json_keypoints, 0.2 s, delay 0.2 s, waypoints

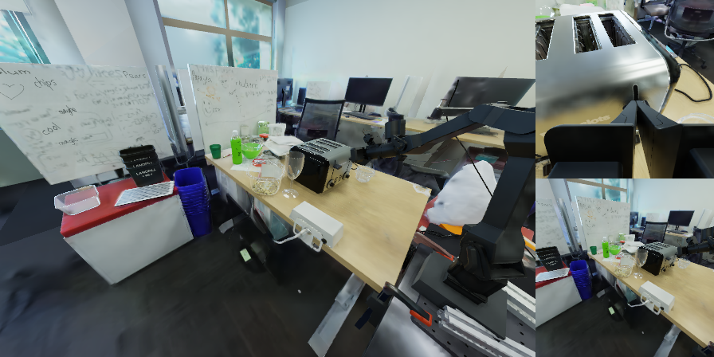R 453 -249 174, 83 -25 -50, -29 -96 0, 0. Camera 140 520 476, 67 -52 -53, -60 -80 2
{"arm": {"points": [353.3, -219.7, 234.0, 455.8, -239.9, 174.2, 450.1, -259.0, 174.1]}}

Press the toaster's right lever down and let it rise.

{"arm": {"points": [355.1, -228.2, 176.4, 457.3, -249.6, 116.5, 451.3, -268.7, 116.5]}}
